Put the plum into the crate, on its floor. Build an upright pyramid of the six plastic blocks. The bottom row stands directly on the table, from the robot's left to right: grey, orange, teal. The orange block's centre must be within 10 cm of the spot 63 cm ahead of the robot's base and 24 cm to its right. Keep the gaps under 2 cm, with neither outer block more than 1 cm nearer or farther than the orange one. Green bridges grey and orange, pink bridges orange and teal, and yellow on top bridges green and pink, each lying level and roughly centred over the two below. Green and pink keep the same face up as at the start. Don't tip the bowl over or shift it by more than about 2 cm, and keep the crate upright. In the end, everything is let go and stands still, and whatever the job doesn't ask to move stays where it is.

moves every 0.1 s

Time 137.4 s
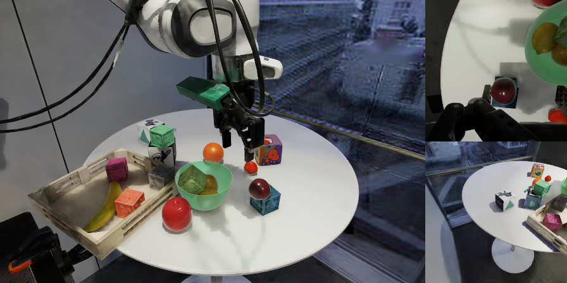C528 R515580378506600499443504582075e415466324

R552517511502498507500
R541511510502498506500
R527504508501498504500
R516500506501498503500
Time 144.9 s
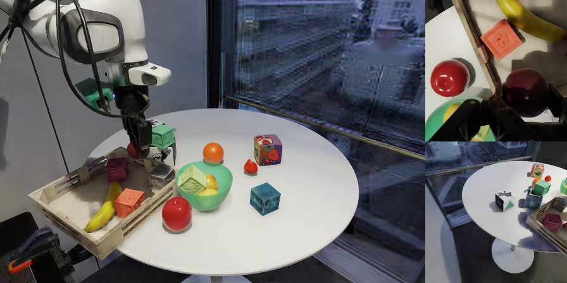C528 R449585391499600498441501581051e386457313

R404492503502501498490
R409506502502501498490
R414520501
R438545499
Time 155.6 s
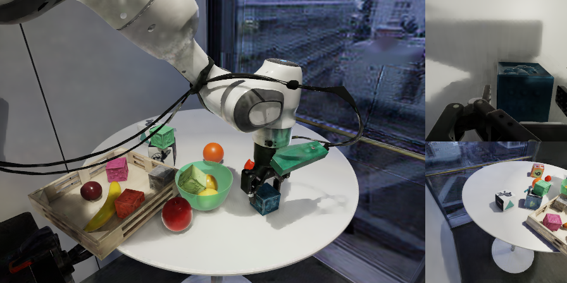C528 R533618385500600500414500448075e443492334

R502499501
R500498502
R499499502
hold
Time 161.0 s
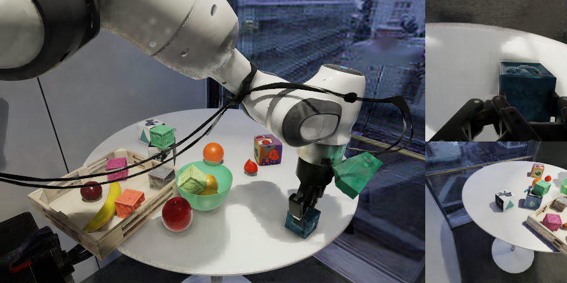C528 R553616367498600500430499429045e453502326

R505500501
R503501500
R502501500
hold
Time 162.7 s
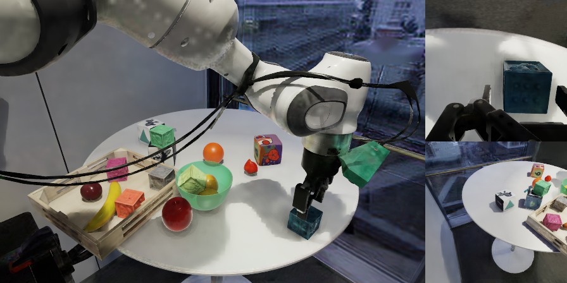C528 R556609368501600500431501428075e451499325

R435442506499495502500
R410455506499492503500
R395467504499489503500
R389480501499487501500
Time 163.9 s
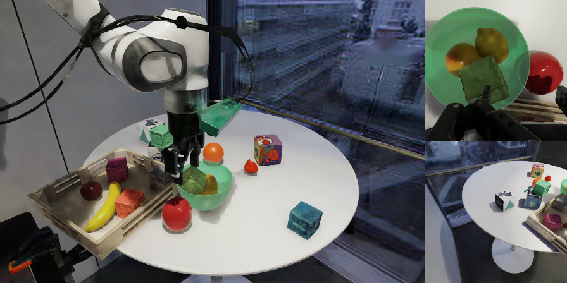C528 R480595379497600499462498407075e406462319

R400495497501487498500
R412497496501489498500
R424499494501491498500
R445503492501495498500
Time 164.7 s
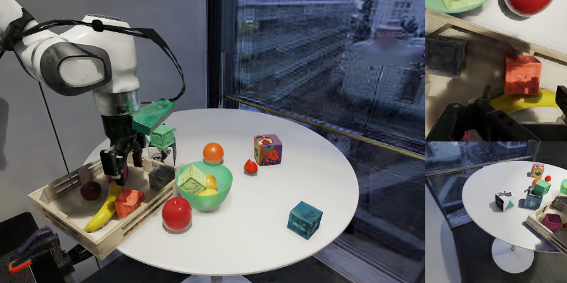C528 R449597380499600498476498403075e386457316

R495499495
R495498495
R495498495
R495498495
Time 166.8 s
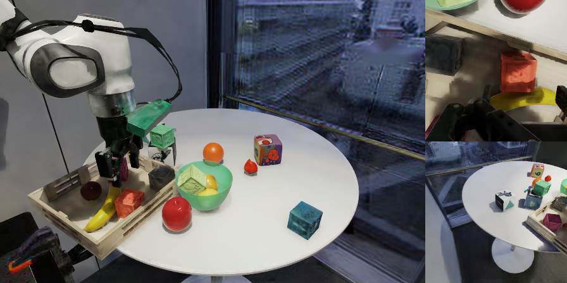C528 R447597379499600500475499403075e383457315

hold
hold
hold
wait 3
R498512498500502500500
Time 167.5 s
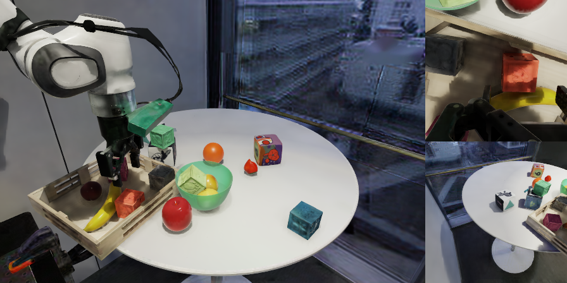C528 R448597379499600500475500403075e384457315

R496525498500503500500
R495538497500503500500
R494547496499503500500
R495545496499503500500
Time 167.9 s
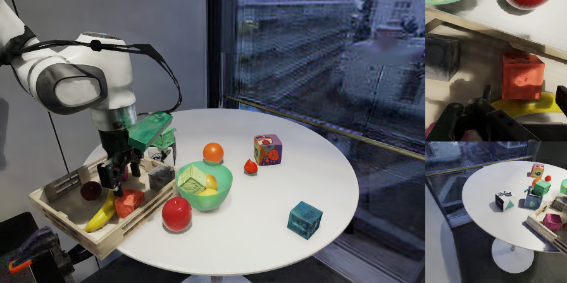C528 R447606379499600501475500403075e391458318

R497539497
R499530498
R500523498
R501514499
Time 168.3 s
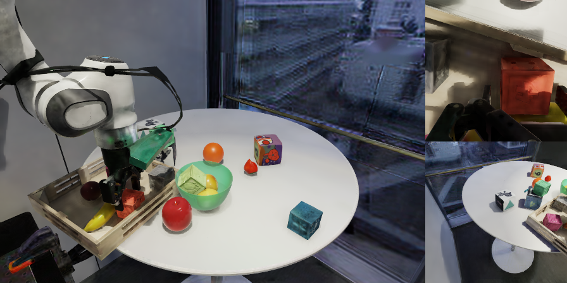C528 R445615378498600500474500403075e401461322

R502507499
R503502500
R503500499
R503500499
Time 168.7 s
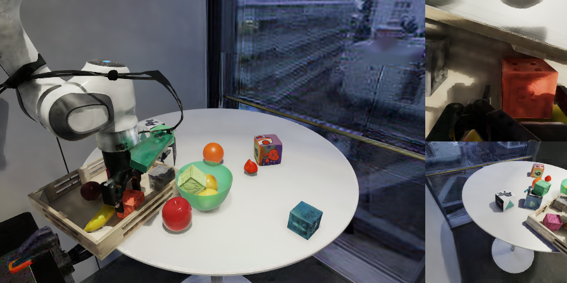C528 R445617379498600501474500403075e403461323

R502500498
R502500498
hold
hold
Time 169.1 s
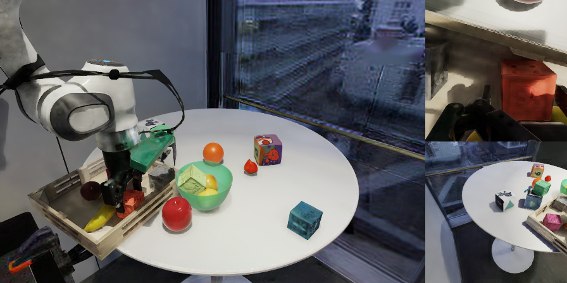C528 R446616378499600500472500404075e403461323

hold
hold
hold
R499500500500499500460
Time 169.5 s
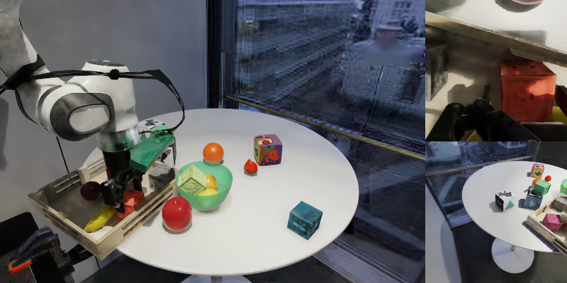C528 R446616378499600500472500404074e403461323

R499500500500499500460
R499500500500499500460
R499500500500500500460
R499500500500500500460
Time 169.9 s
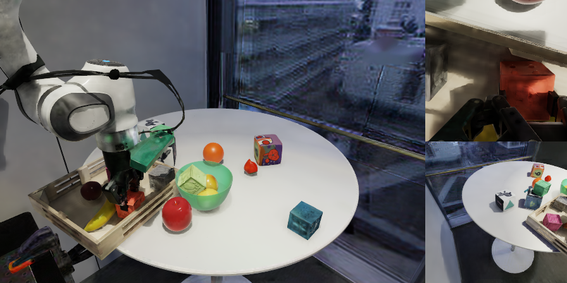C528 R446616378499600500472500404045e403461323

R499500500500500500460
R499500500500500500460
R499500500500500500460
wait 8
R499491500
R499482500
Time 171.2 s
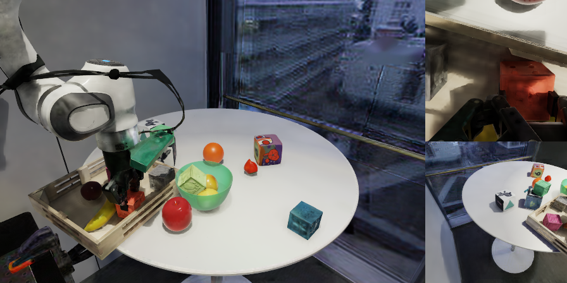C528 R446616378499600500472500404045e402461322

R499461500
R498442499
R504420498499499500490
R509405499499500499490
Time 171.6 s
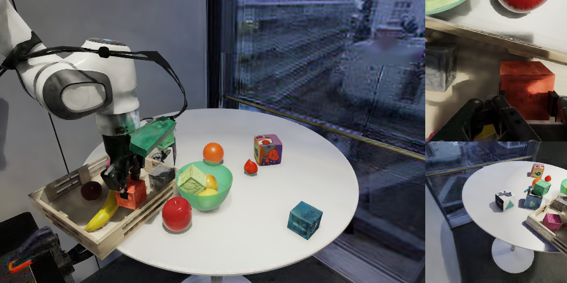C528 R449604378499600500469499405045e392458318

R531415499500503499490
R551431499501507500490
R570459498501510501490
R583482498500512503490
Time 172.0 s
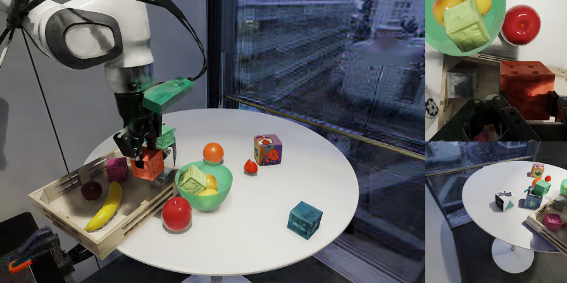C528 R464583378504600500462502408045e384457313

R590498499500514504490
R592507504500515506490
R593510507500516506490
R594509509500516506490
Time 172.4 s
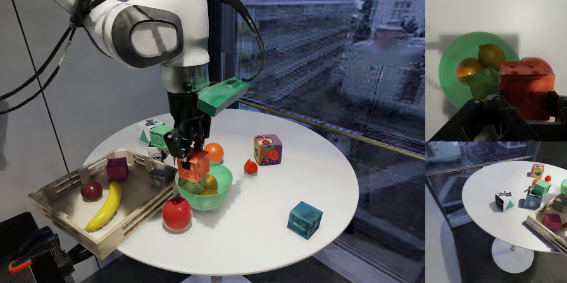C528 R491584376503600501448502414045e403461317

R595507510499516505490
R596505511499516504490
R596506511499515504490
R596507511500514504490
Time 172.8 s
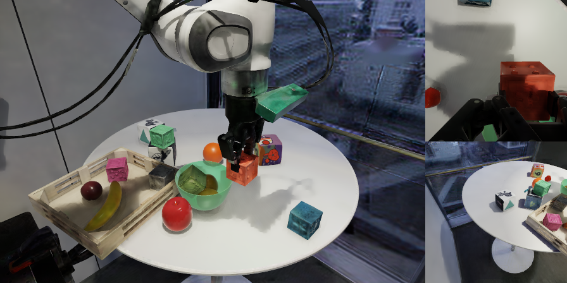C528 R519585376502600500435501424045e424470321

R588525510500509504490
R580542510500505503490
R554558510500502503490
R532565511500501503490
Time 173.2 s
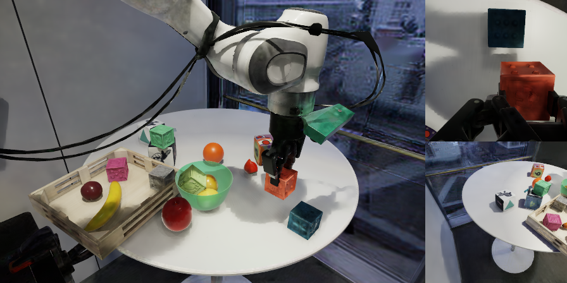C528 R540598376501600500430500428045e441484325

R516555511
R509541511
R507524510
R505514509
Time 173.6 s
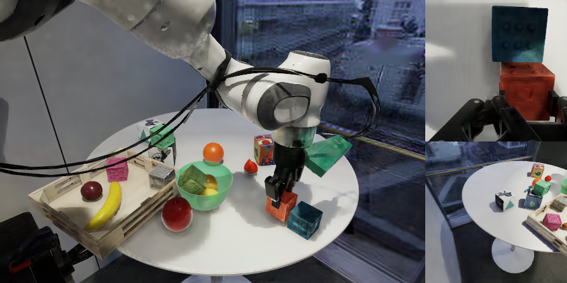C528 R542613376499600500430499428045e448494326

R504506508
R504503508
R503502508
R503501508
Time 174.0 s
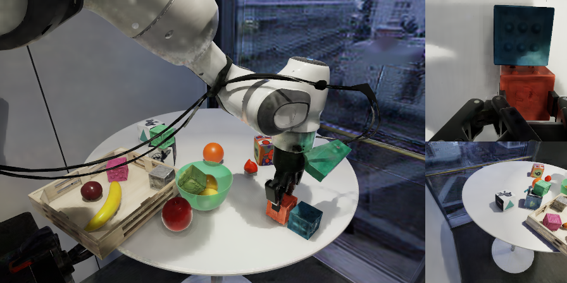C528 R542615377499600500430499428045e449495327

R503501507
R503500507
R503500507
R502500507
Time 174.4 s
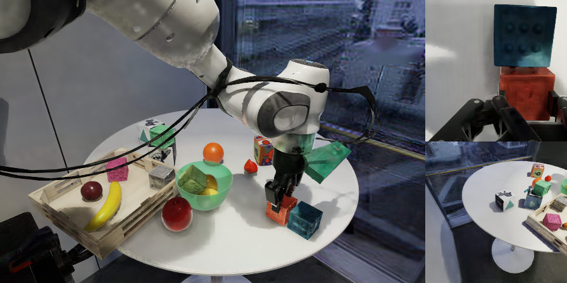C528 R542616377499600500430499428045e449496327

R502500507
R502501507
R502500507
R502499507
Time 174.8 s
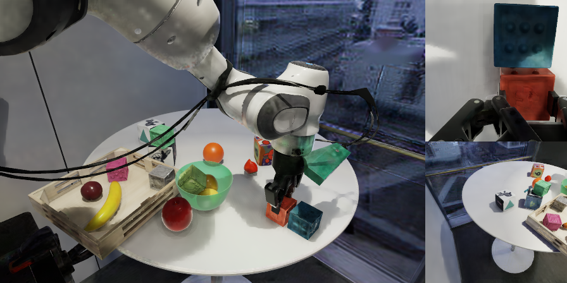C528 R542617377499600500430499428045e449496327

R503498507
R503497507
R502498506
R501498505
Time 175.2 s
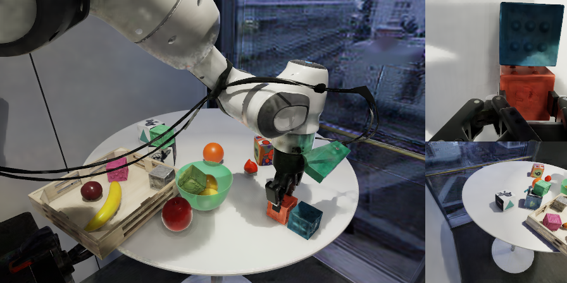C528 R543617378500600500431500428045e449497328

R500499502
hold
hold
R498500499
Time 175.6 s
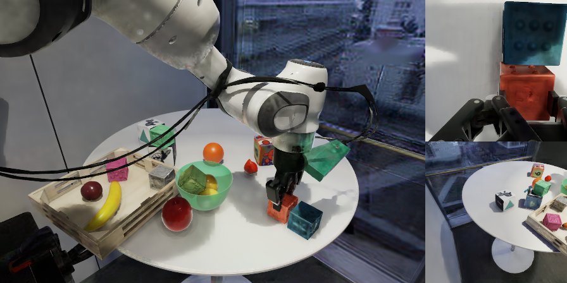C528 R543617379501600500431500428045e449497328

R497499499
R497499500
R498499500
R498499501
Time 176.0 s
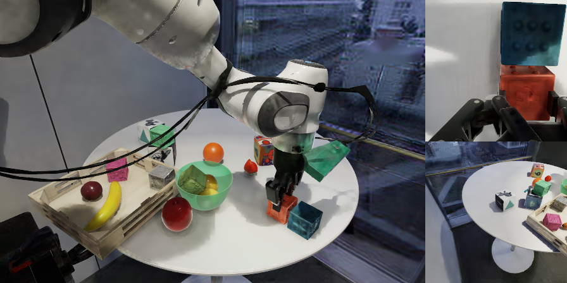C528 R543617378500600499430500428045e449497328

hold
hold
hold
hold
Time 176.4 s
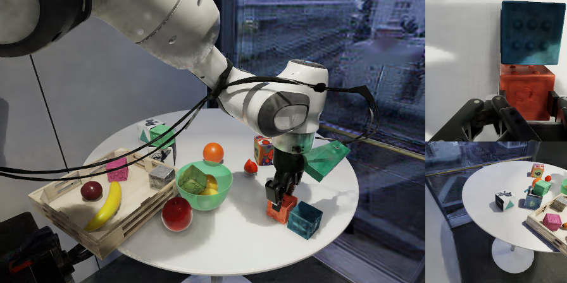C528 R543617378500600500430500428045e449497328

R499499500500500500520
R499499500500500500520
R499499500500500500520
R499499500500500500514
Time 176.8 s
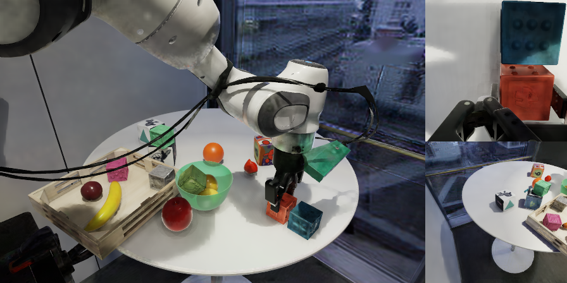C528 R543617378500600500430500428063e449497328

R499499500500500500505
hold
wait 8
R499491500
R499483500
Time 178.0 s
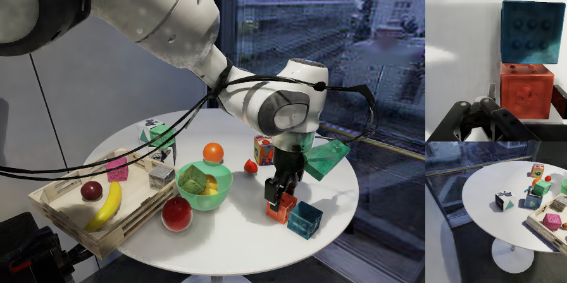C528 R543616379500600500430500428065e449496328

R497467500
R494453501
R476445506500505500500
R458441510500511500500
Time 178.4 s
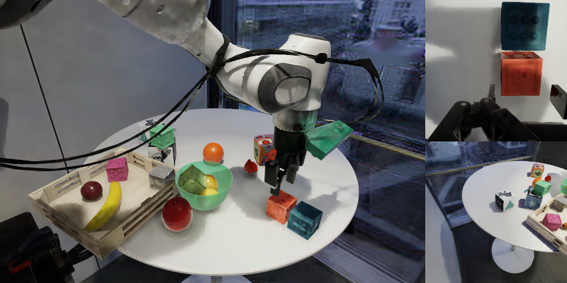C528 R541603381500600500429500430065e444490327

R436453514500521501500
R420466516499528501500
R411481516499534500500
R408492516499537499500
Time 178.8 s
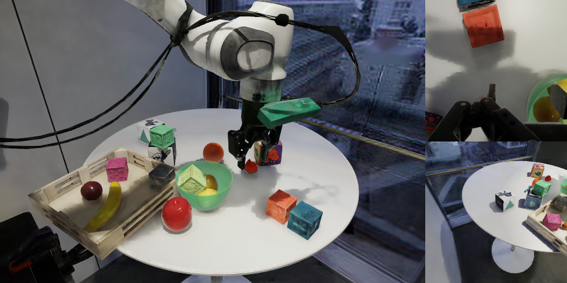C528 R520592388497600500412497452065e431477327

R410499515499539498500
R412502514500541497500
R415503514500541497500
R416503515501541496500
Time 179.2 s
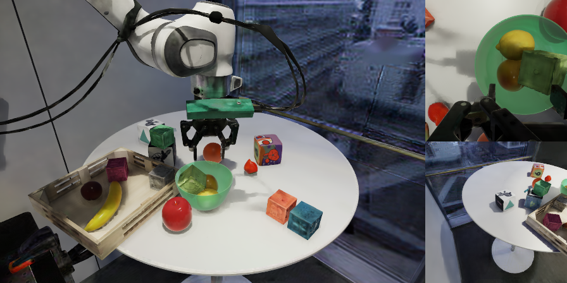C528 R493593395496600499400496491065e417468327

R418503515501540496500
R419503517501538496500
R430503515501532497500
R441503513501526497500
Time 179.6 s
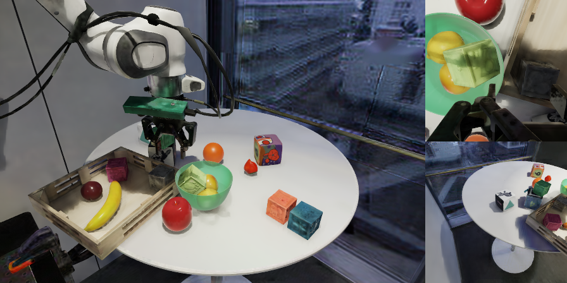C528 R468595400497600498404498527065e406463326

R460506508502517497500
R475510505502511497500
R489508503502506497500
R497505502502503498500
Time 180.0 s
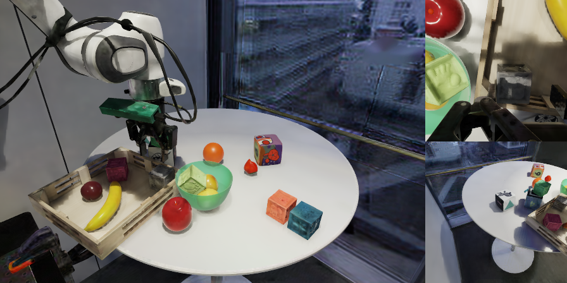C528 R459597401498600498407499538065e402462326

R502501503502501498500
R503499504502501498500
R503499504502501498500
R503499504502500498500
